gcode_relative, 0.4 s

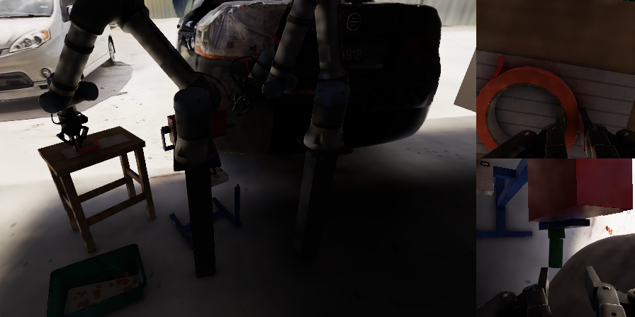R 368 24 637, 34 38 -86, 81 34 47, 36. L 354 768 522, 0 0 -100, -66 75 0, 16. Camera -888 276 1096, 85 -18 -49, -20 -98 0

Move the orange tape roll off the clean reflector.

T1 G91 G1 X0.0 Y0.0 Z0.0 A0.0 B0.0 C0.0 S35.9
T2 G91 G1 X0.2 Y0.5 Z17.8 A0.0 B0.0 C0.0 S0.1
